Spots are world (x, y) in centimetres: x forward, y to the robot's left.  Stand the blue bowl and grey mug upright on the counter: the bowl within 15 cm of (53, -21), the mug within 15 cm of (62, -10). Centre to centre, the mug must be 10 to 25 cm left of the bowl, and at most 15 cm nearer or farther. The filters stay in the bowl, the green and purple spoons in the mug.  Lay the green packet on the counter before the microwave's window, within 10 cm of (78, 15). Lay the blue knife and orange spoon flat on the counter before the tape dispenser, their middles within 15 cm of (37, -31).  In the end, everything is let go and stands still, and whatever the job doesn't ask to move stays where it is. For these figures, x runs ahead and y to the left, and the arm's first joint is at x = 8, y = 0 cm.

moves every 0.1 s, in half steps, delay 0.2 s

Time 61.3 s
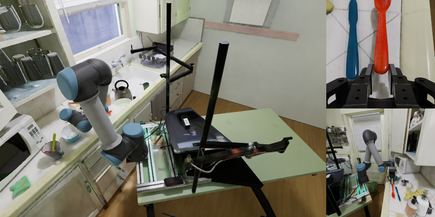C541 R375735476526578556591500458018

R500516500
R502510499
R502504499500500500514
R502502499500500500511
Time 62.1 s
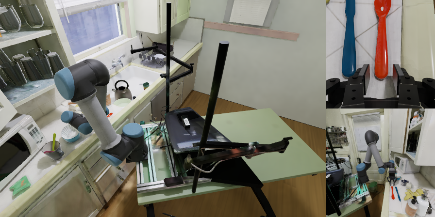C541 R375739476526578556591500458029

hold
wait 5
R497464492500500500519
R493428486500500500519
R488396479500500500537
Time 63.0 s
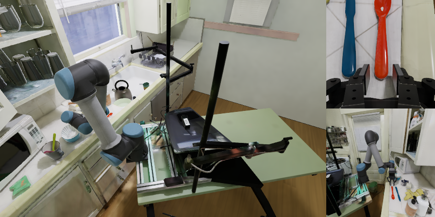C541 R375738476526578556591500458029

R486396479500500500525
R486394479500500500537
R486394479501500502529
R491430486503500501519
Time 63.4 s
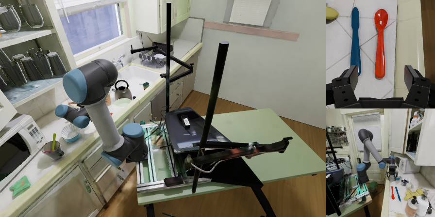C541 R374723473527579556590499457061

R494468494503500501507
R497496499
R496496499
R497496499
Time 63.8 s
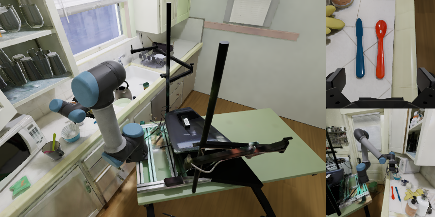C541 R373712471527578556590499457085

R497498499
hold
hold
hold
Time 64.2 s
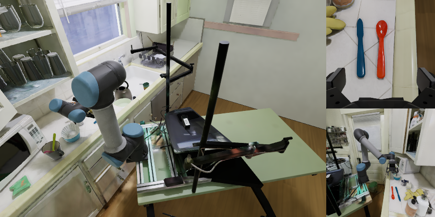C541 R373712471527578556590500457085

hold
hold
hold
hold
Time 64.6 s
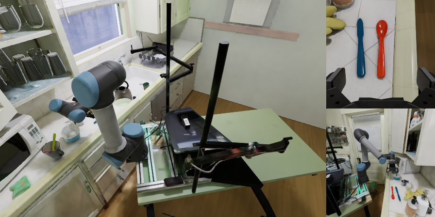C541 R373712471527578556590500457085

hold
hold
hold
hold
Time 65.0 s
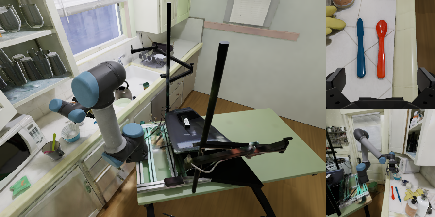C541 R373712471527578556590500457085

done
